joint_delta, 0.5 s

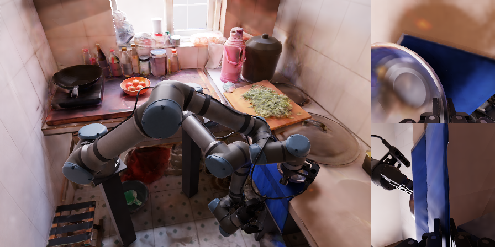R joints -274 -192 -78 -17 239 -29, -579 -247 -124, -31 -49 81, -39 -72 -58, 11. L joints -224 -142 -64 -52 108 38, -622 -286 32, 5 -35 -93, -16 92 -36, 10. Camera -824 473 846, 60 -51 -62, -65 -76 0

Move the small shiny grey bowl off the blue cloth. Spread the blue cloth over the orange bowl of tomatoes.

R492500499507494513489 L500500500500500500490
